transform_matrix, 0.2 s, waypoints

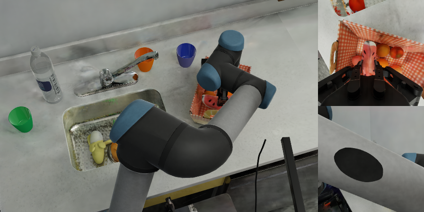R 491 -373 95, -9 3 -100, 95 -30 -9, 29. Camera -198 55 1356, 49 -14 -86, -28 -96 0
matrix: 0.299 0.950 -0.087 0.491 0.954 -0.297 0.029 -0.373 0.002 -0.091 -0.996 0.095; gripper: 0.029

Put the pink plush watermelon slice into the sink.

matrix: 0.310 0.947 -0.080 0.498 0.951 -0.309 0.026 -0.370 0.000 -0.085 -0.996 0.157; gripper: 0.000
